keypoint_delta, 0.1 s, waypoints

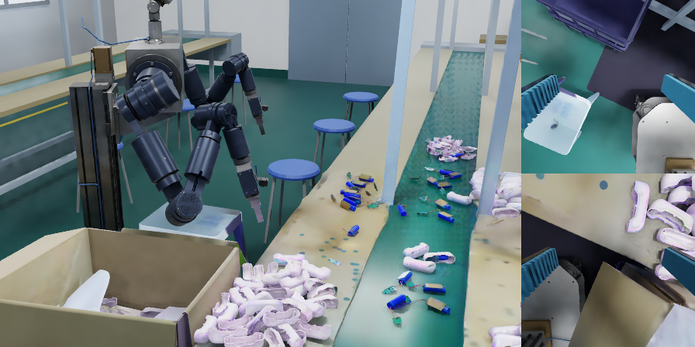R -6 704 1607, 28 96 0, 8 -2 -100, 92. L 4 699 2480, 27 96 4, 10 2 -100, 91. Base. Camera 852, 0 34 94, 100 0 0

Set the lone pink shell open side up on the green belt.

R500500500499501500499501500 L500500500499501500499501500 B513494513
